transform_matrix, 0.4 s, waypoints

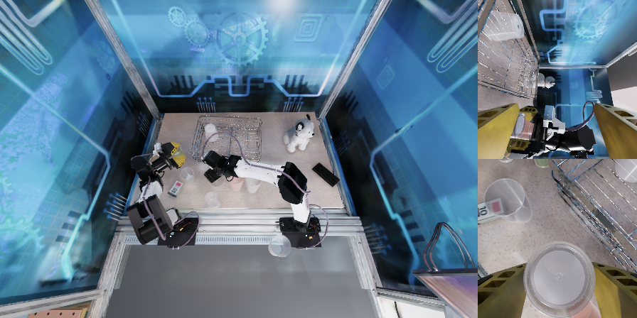R 247 129 121, 36 40 -84, 75 -67 0, 66. L 294 278 238, 66 -75 0, 0 0 100, 92. Camera -170 -1 953, 51 0 -86, 0 -100 0
right matrix: 0.558 0.746 0.364 0.247 0.628 -0.666 0.403 0.129 0.543 0.004 -0.840 0.121; gripper: 0.066
left matrix: 0.752 0.005 0.659 0.294 0.659 0.002 -0.752 0.278 -0.005 1.000 -0.001 0.238; gripper: 0.092

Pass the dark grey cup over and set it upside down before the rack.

right matrix: 0.549 0.746 0.377 0.251 0.602 -0.666 0.440 0.134 0.579 -0.015 -0.815 0.118; gripper: 0.025
left matrix: 0.751 0.005 0.660 0.294 0.660 0.002 -0.751 0.278 -0.005 1.000 -0.002 0.238; gripper: 0.093
